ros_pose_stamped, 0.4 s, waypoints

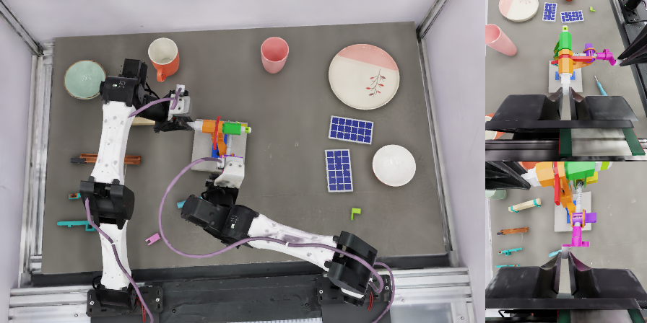R 264 48 159, 78 6 -62, -13 -96 -25, 14. L 429 108 183, -13 -84 -53, -99 14 3, 13. Camera -14 -11 1441, 26 -1 -97, -5 -100 0
right_pose: {position: {x: 0.2643, y: 0.0476, z: 0.1591}, orientation: {x: -0.894, y: 0.111, z: -0.425, w: 0.085}}
right_gripper: {position: 0.0139}
left_pose: {position: {x: 0.4288, y: 0.1085, z: 0.1828}, orientation: {x: 0.579, y: -0.654, z: 0.310, w: 0.375}}
left_gripper: {position: 0.0126}

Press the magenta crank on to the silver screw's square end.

right_pose: {position: {x: 0.2682, y: 0.0302, z: 0.1700}, orientation: {x: -0.890, y: 0.118, z: -0.432, w: 0.083}}
right_gripper: {position: 0.0000}
left_pose: {position: {x: 0.4289, y: 0.1085, z: 0.1828}, orientation: {x: 0.578, y: -0.654, z: 0.310, w: 0.376}}
left_gripper: {position: 0.0000}
